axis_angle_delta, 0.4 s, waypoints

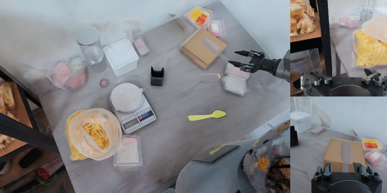R 390 -428 119, 81 31 -50, 40 -91 9, 52. L 297 461 104, 75 -29 -60, -36 -93 0, 103. Camera 127 163 951, 32 -18 -93, -49 -87 0

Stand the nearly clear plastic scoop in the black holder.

right position: 0.2 -1.3 -0.6; rotation: 0.68 0.35 -0.65 6.5; gripper: 5.1
